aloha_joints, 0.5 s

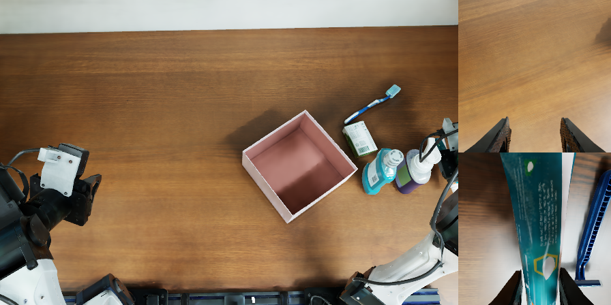R joints -41 113 80 -50 5 -46, 289 -518 53, 4 -15 -99, 11 -98 15, 24. L joints 31 48 55 -62 35 40, 224 272 250, 70 -24 -68, -32 -95 0, 35. Camera -1 7 920, 37 0 -93, -1 -100 -1
[0.547, 0.834, 0.958, -1.076, 0.610, 0.706, 0.35, -0.713, 1.978, 1.397, -0.876, 0.088, -0.812, 0.25]

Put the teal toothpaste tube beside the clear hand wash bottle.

[0.547, 0.834, 0.958, -1.076, 0.610, 0.706, 0.36, -0.718, 2.038, 1.353, -0.822, 0.068, -0.814, 0.10]
